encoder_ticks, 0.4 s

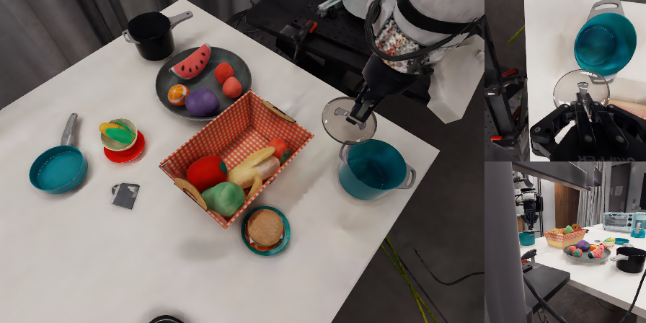R joints 3 10 13 -143 -9 148 115, 429 124 131, -7 -7 -100, 100 -1 -7, 12. Camera 811 119 550, -37 -26 -89, -56 83 0
2085,2158,2196,417,1944,3733,3353,12

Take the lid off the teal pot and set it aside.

2026,2121,2164,272,1996,3901,3206,0
